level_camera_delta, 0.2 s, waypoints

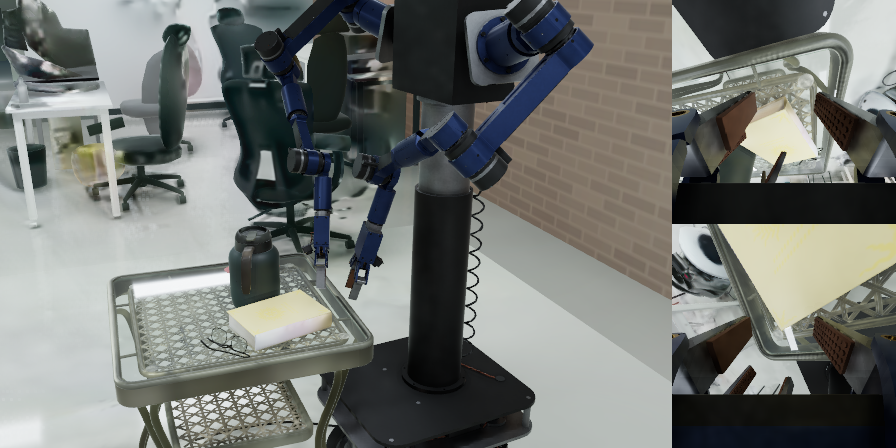R -39 784 1670, -2 89 -45, 2 45 89, 62. L 40 785 1643, -30 95 -3, 11 1 -99, 58. Base. Camera 887, 0 34 94, 100 0 0

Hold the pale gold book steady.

R500500500500500500499 L475539494499500500487 B501500500
